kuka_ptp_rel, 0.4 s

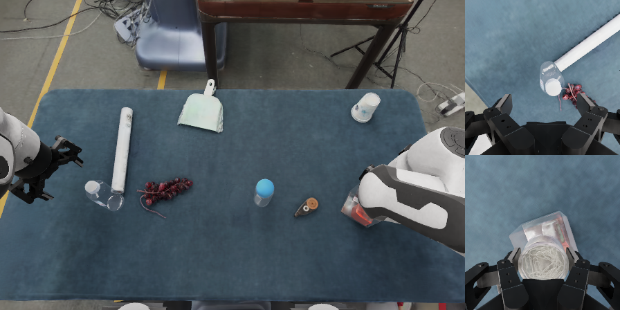R joints 9 -11 -35 -162 -15 152 -7, 337 -395 120, 0 -1 -100, -78 -63 0, 57. L joints 9 -32 11 -156 7 124 -88, 334 374 262, 0 0 -100, 84 -54 0, 85. Camera 123 -17 865, 41 1 -91, 1 -100 -1

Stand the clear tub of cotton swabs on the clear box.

R: PTP_REL {A1 0.14, A2 0.38, A3 -0.10, A4 -0.01, A5 0.27, A6 0.36, A7 -0.18}
R: GRIP(24.4)
